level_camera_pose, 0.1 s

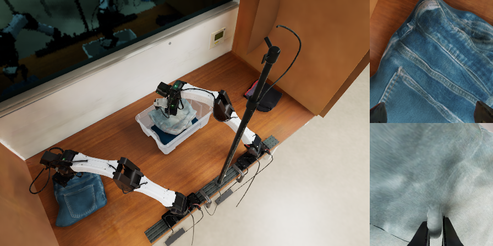R -94 1123 843, -21 97 10, 8 -9 99, 9. L -560 1081 433, -40 91 9, 44 11 89, 69. Camera 1248, 0 82 57, 100 0 0
R477781461479597510508491599009 L360770358460591509544511589069

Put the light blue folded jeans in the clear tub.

R477780460480597510508491599049 L360770358460591509544511589070
